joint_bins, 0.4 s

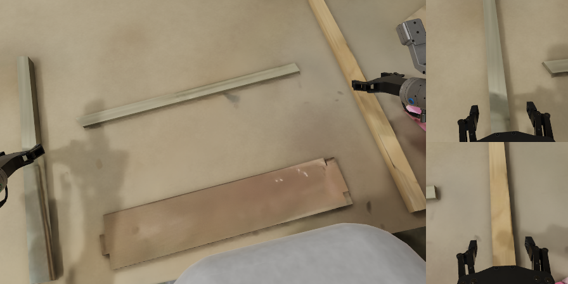R joints -7 68 -2 -104 79 46 -15, 479 -413 70, 65 5 -75, 7 -100 0, 72. L joints 8 52 -14 -111 -77 63 26, 451 422 84, 65 2 -76, 4 -100 1, 72. Camera 119 55 777, 36 -7 -93, -20 -98 0

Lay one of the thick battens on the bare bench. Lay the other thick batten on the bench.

131 125 123 132 125 127 128 255 136 144 135 130 109 112 137 255
